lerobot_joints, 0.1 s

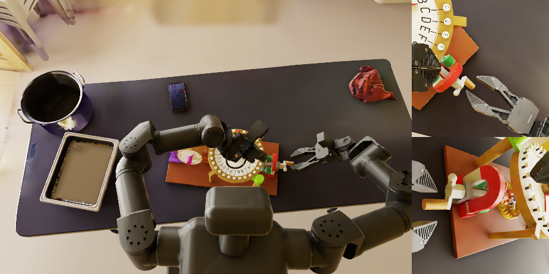R joints -62 -71 102 -74 -51 -15 62, 381 -306 42, -6 72 -69, 97 -12 -21, 45. L joints -76 21 -85 -100 116 51 40, 369 -155 161, 15 -49 -86, -81 -56 18, 0. Camera -47 52 1351, 39 2 -92, 1 -100 -2
{"right_j1.pos": -61.7, "right_j2.pos": -70.6, "right_j3.pos": 101.7, "right_j4.pos": -74.3, "right_j5.pos": -50.9, "right_j6.pos": -14.5, "right_j7.pos": 62.2, "right_grip.pos": 42, "left_j1.pos": -76.2, "left_j2.pos": 20.5, "left_j3.pos": -84.8, "left_j4.pos": -99.9, "left_j5.pos": 116.4, "left_j6.pos": 50.7, "left_j7.pos": 39.6, "left_grip.pos": 0}

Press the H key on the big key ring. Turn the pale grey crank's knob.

{"right_j1.pos": -60.9, "right_j2.pos": -70.0, "right_j3.pos": 102.0, "right_j4.pos": -74.6, "right_j5.pos": -50.6, "right_j6.pos": -15.0, "right_j7.pos": 60.5, "right_grip.pos": 26, "left_j1.pos": -75.5, "left_j2.pos": 20.5, "left_j3.pos": -85.2, "left_j4.pos": -99.6, "left_j5.pos": 115.4, "left_j6.pos": 50.3, "left_j7.pos": 39.0, "left_grip.pos": 0}
